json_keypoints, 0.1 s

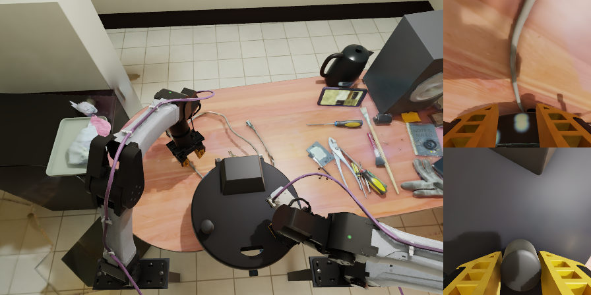R 122 -111 115, 39 27 -88, 58 -81 1, 33. L 331 142 65, -22 -15 -96, 59 -80 -1, 35. Camera -26 36 830, 46 1 -89, -1 -100 -2
{"right": {"points": [74.9, -143.2, 220.7, 106.5, -89.5, 114.8, 137.1, -132.5, 115.3]}, "left": {"points": [357.8, 160.4, 180.6, 347.4, 120.0, 64.8, 314.8, 164.0, 65.3]}}

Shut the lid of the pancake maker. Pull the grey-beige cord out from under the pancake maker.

{"right": {"points": [74.7, -143.7, 218.8, 109.9, -95.5, 113.0, 131.9, -126.4, 113.1]}, "left": {"points": [349.8, 162.3, 152.8, 333.7, 114.0, 40.7, 298.7, 156.5, 40.9]}}
